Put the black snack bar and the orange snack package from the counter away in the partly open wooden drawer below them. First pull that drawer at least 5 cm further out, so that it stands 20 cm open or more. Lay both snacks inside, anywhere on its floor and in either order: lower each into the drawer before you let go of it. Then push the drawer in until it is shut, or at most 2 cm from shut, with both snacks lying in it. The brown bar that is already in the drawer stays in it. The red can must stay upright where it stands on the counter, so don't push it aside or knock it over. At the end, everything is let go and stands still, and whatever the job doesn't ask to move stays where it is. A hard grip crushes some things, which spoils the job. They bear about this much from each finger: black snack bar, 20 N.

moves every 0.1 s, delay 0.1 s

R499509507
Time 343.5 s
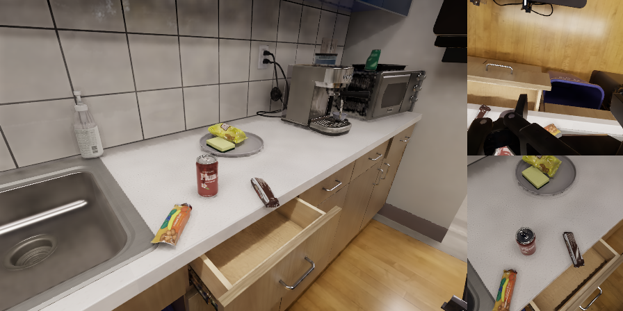C524 R539499287496600499438496422087e648440234

R498518514500501500500
R496528524500502500500
R495535532
R496536535501502499500
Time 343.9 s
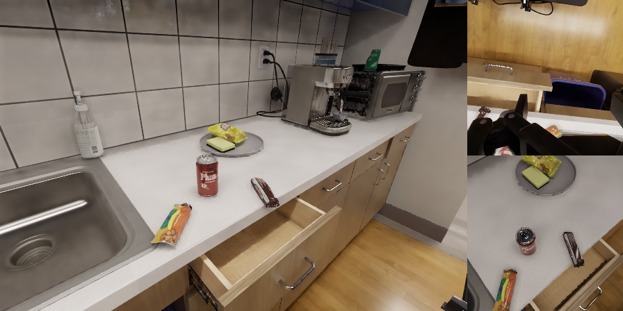C524 R538505291496600498436495423087e646439235

R496537537
R496537537502502499500
R497536537
R497537538501502499500
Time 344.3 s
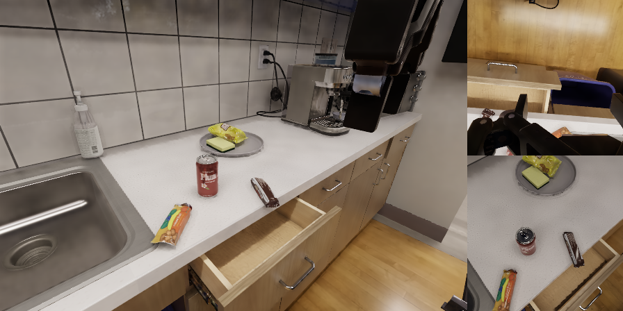C524 R536516300496600498434496425087e641436239

R497537538
R497537538501501499500
R497537538502501499500
R496537538502501499500
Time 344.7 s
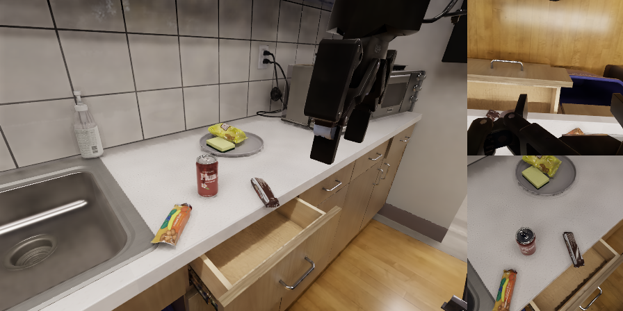C524 R535528309497600498432496427087e634434244

R496537538502501499500
R496537538501501499500
R497538538501501499500
R497538538501501499500
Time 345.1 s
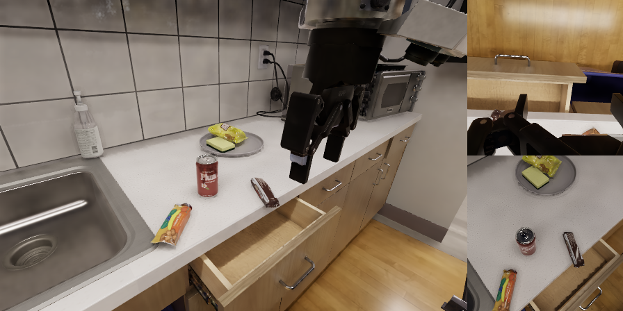C524 R533539318497600498430497429087e626433251

R496538539501501498500
R495537539501501498500
R494536540
R492535541501501499500
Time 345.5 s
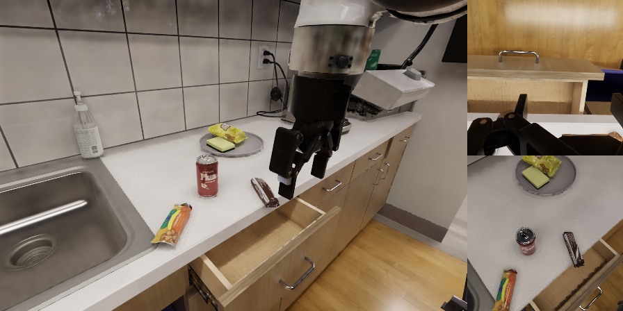C524 R533551327498600498428498431087e618433260

R492536542
R492536542501501499500
R492535540
R492532538501501499500
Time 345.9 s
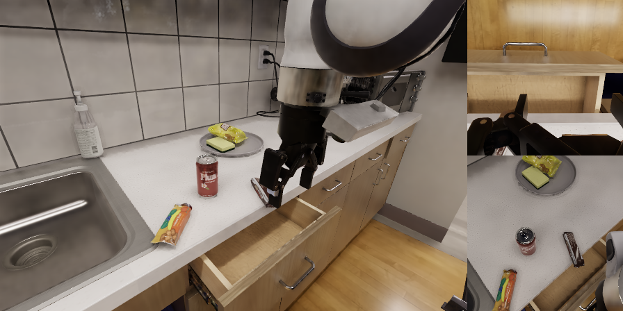C524 R531562336499600499426498433087e610435269

R492527534
R493522530
R494516526501500499500
R495512523
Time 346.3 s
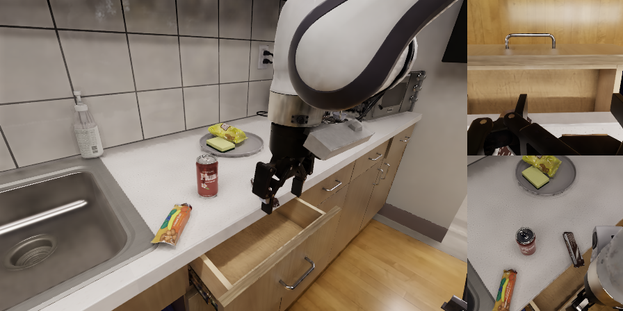C524 R530570342499600498425498434087e603438276

R496509520
R497508519
R498507518
R498507517
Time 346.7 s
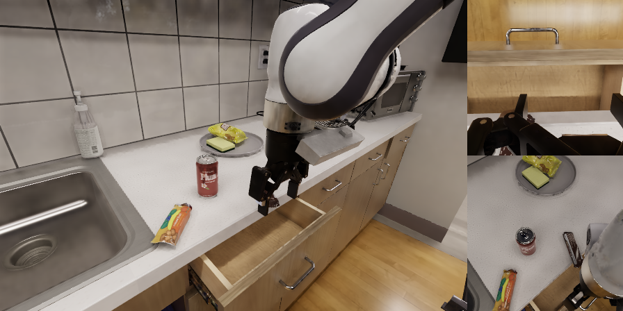C524 R529573345500600498424498434087e601440279

R498506517
R498506517502499500500
R499504515
R500502513
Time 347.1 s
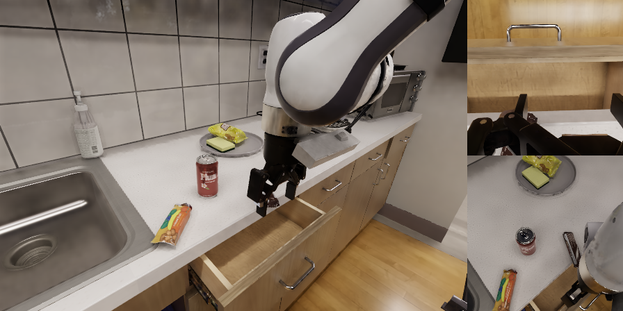C524 R529575347500600498424499435087e599441281

R500500511
R500499511
R500498510
R500499509
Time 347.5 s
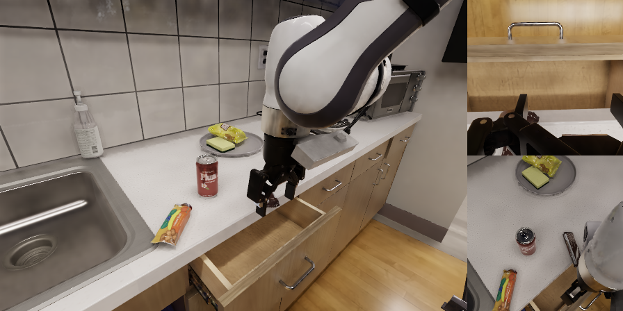C524 R529575348500600499424499435087e599441282

R500500506
R500501503
hold
hold
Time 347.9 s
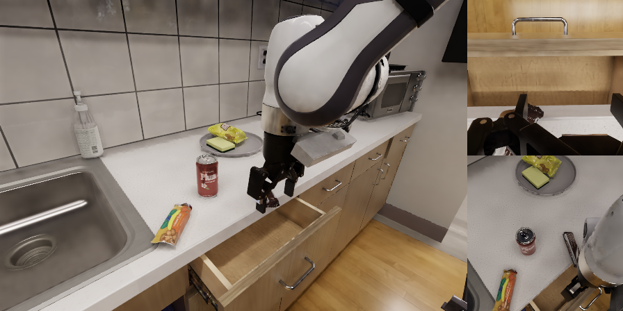C524 R529575350500600500425500434087e599441282

hold
hold
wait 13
R496510495500500500460
R492520490500500500460
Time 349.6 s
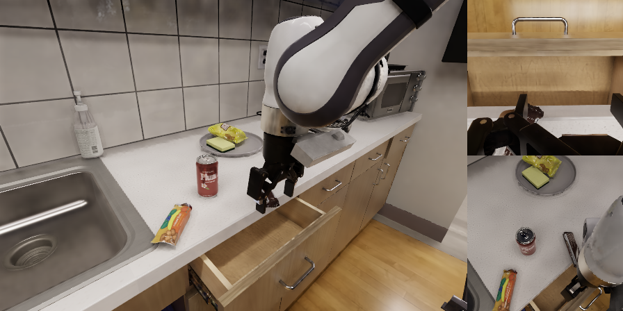C524 R528575350500600500425500434086e598442283

R489534486500500499460
R487544483500501499460
R487548483500502499470
R489550486500502499480
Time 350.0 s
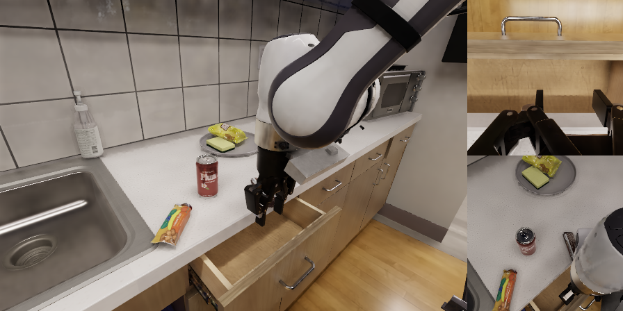C524 R525585346500600500426500433045e594445286

R492551489500502499490
R495542493
R500535494
R504529494
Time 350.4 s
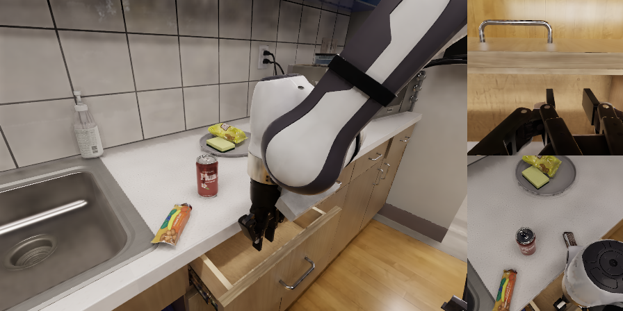C524 R523598342500600499426499432035e588450290

R509519491
R513512486
R519506480
R523502476
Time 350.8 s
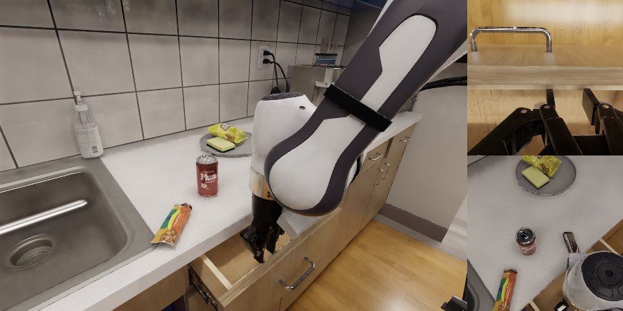C524 R525603340500600499426499432035e586451292

R500500500500500500500
hold
R498500502
hold
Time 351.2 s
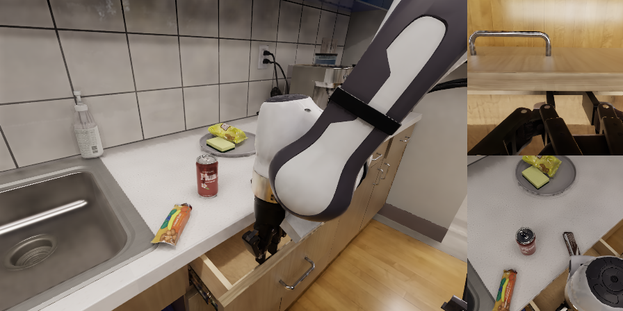C524 R525602340499600500426499432035e587451291

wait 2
R502501498
R504500496499502498500
R507500493499502498500
R510499490499503498500
R514499485499503498500
R517499481499503498500
R521498477
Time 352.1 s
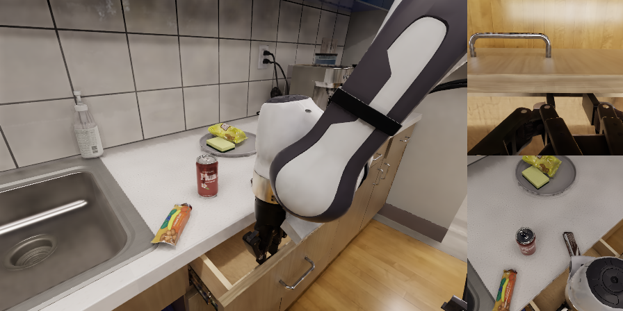C524 R525603339499600499426499433035e587451291

R525498471
R531498464
R536498459
R541498454
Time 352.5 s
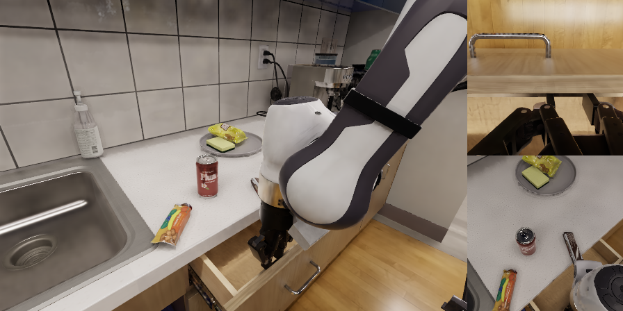C524 R529603335499600500426499433035e588449289

R544498450
R545497449
R545497448
R539497455
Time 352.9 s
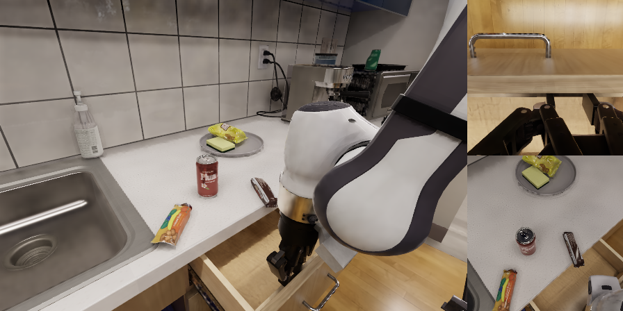C524 R538603325499600499426499433035e592445285

R533497462
R522492475
R513486486
R504469495500503500527
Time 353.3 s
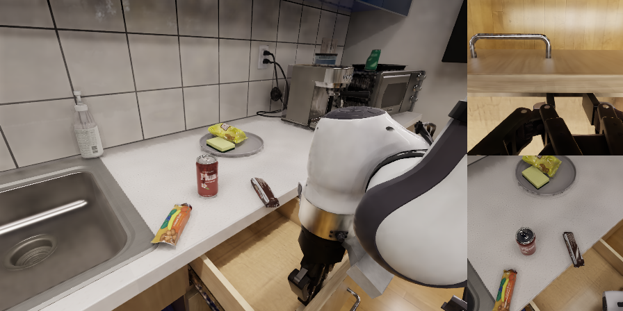C524 R544602318500600499426499433035e596442281

R499453502500505500527
R498436507500509499525
R497425511499512499516
R494428525499515500506
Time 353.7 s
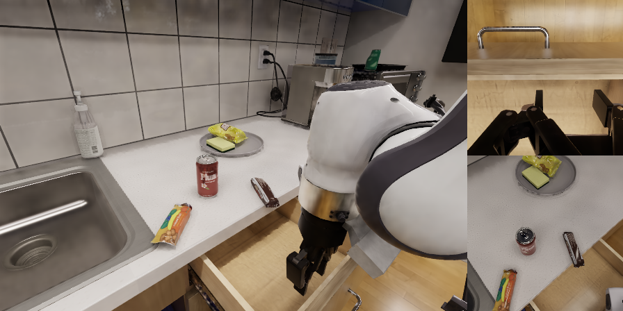C524 R541589321501600500423500436063e602438275

R493436536499516500500
R493457544499515500500
R493477546498514499500
R492491545497513499500
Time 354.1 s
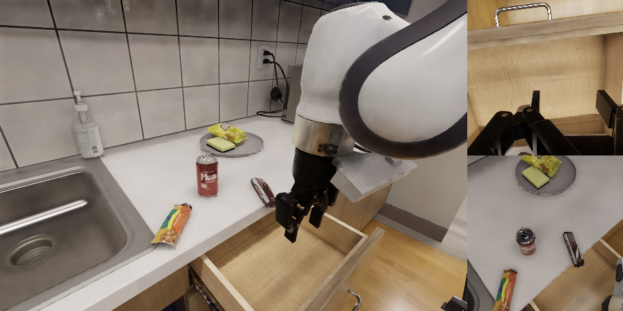C524 R538572334499600502416500445062e608436270

R494500531496510498500
R492505532496510498500
R490505535496510498500
R488504541497511499500
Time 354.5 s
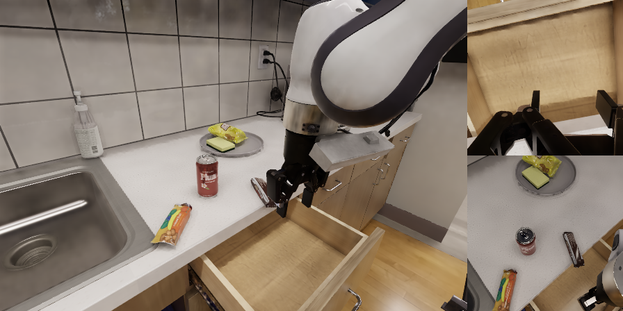C524 R536571344499600502412500452062e605437275

R490503532497509499500
R490504534497509499500
R489504536497510499500
R487503542497511499500
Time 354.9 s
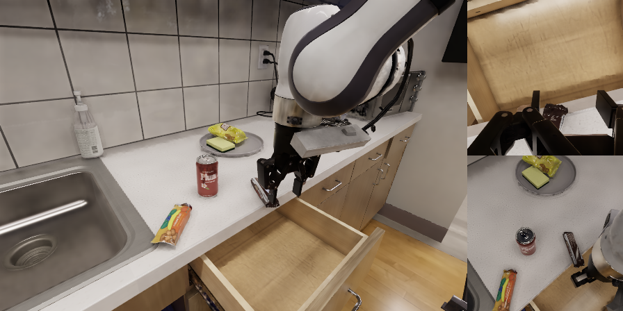C524 R533572355499600502409500458062e601440282

R490503532496509499500
R490504532496509499500
R490505530496509499500
R489505529497509499500
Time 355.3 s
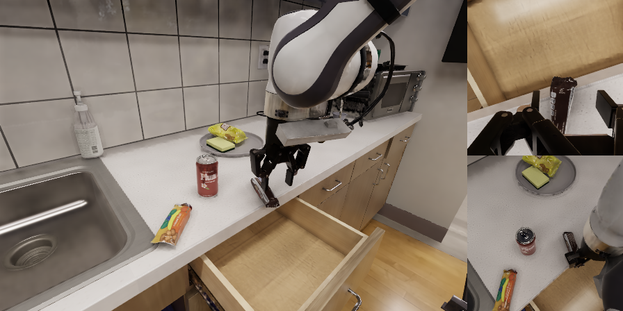C524 R531572366500600502407501463062e597444287

R490505526497508500500
R491505522496508500500
R493506517496506500500
R494507513496505500500
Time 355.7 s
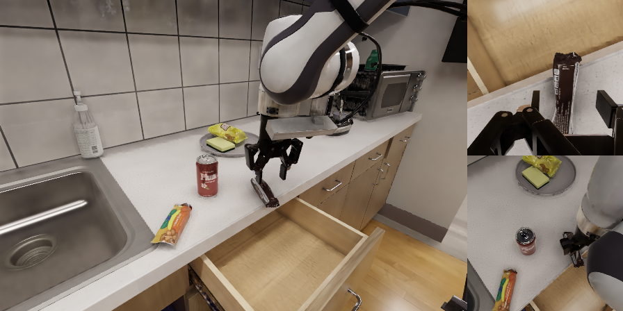C524 R529573374500600502405501468062e594447292

R495507509497504500500
R496508507497504500500
R496507506497504500500
R496507507497504500500
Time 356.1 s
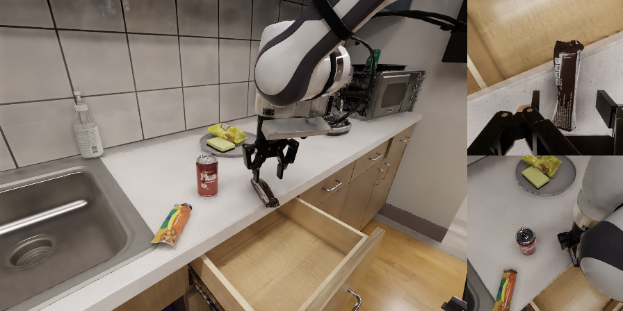C524 R528575377500600502405501468062e592450294

R496506506497504500500
R497505504497504500500
R498503501497503500500
R499502500497503500500
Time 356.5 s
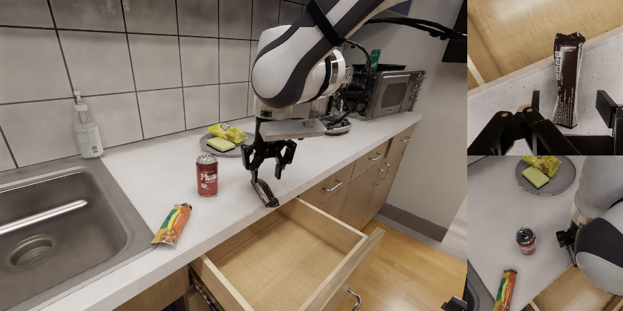C524 R527576378500600502405501469062e591451296

R499501499497503500500
R500500498497503500500
R500500499497503500500
R500501499498502500500
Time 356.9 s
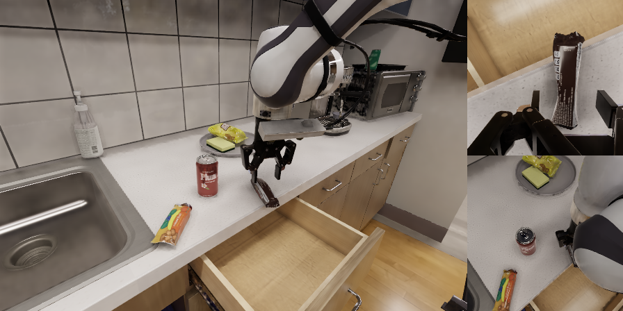C524 R527576378500600500404500470062e591451296

hold
hold
hold
hold
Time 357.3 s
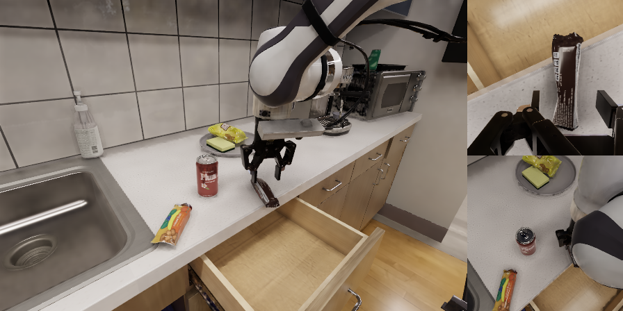C524 R527576378500600499404500471062e591452297

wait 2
R499506500499501500500
R499511500
R499515501499502500500
R499516502499502500500
R498514503
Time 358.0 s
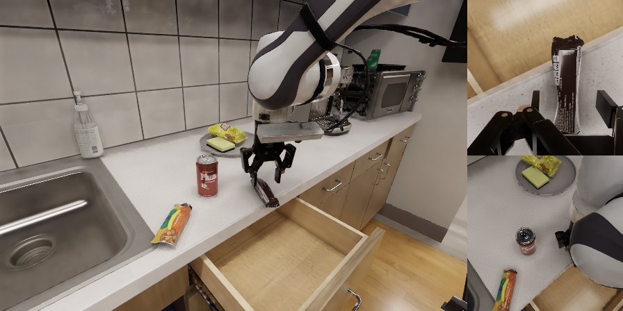C524 R527580377501600497404500473062e590453298

R498512504
R498510504
R497510504
R497510504
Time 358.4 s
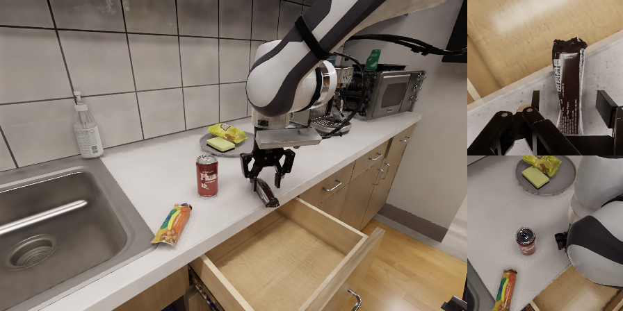C524 R527583377502600496404500474062e589455299

R497508504
R497506505
R496504505502501502500
R496502505502501503500
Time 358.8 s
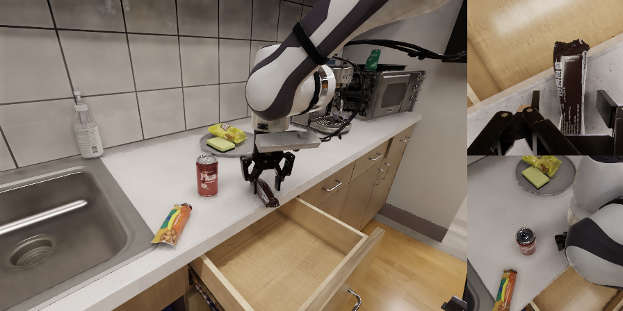C524 R527584377502600495403501474062e588455300

R496502505502501502500
R497502505503500502500
R498502504
R499502502
